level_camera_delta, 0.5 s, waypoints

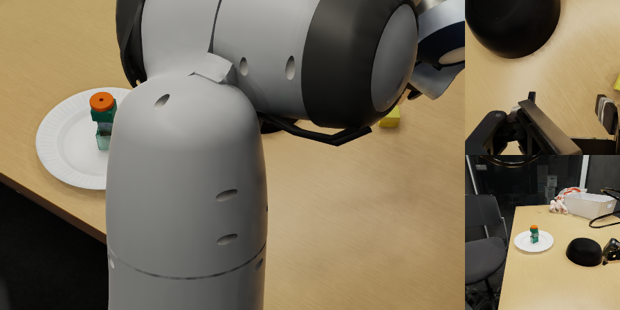R 205 761 744, -40 88 25, 90 31 32, 66. Camera 856, 0 77 64, 100 0 0

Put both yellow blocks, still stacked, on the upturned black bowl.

R553507542470529468499
